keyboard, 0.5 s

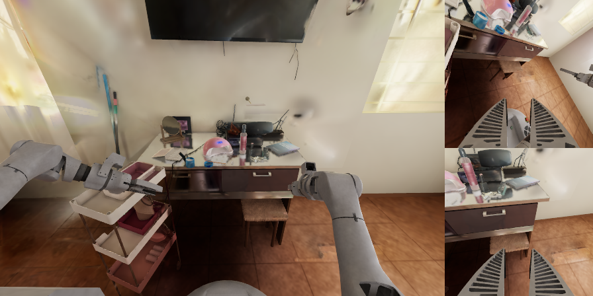R 348 550 670, 13 65 75, 99 0 -17, 49. L -271 481 572, 71 60 36, 70 -61 -37, 47. Base. Camera 626, 0 45 89, 100 0 0

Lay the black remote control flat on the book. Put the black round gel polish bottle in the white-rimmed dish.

B 25 2 0.0
